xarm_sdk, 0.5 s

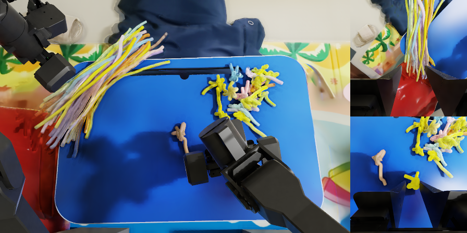R 246 -84 38, 40 8 -91, 21 -98 1, 25. L 408 286 136, 1 -5 -100, -69 -72 2, 50. Camera 130 9 708, 28 2 -96, 1 -100 -2
right.set_servo_cartesian([245.6, -83.9, 38.0, 179.4, -23.8, 12.2])
right.set_gripper_position(252)
left.set_servo_cartesian([408.0, 286.1, 135.6, 178.6, -2.4, -43.9])
left.set_gripper_position(495)

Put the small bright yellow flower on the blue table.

right.set_servo_cartesian([245.7, -84.6, 34.5, 179.4, -23.8, 12.0])
right.set_gripper_position(433)
left.set_servo_cartesian([407.8, 286.0, 135.6, 178.5, -2.4, -43.9])
left.set_gripper_position(509)
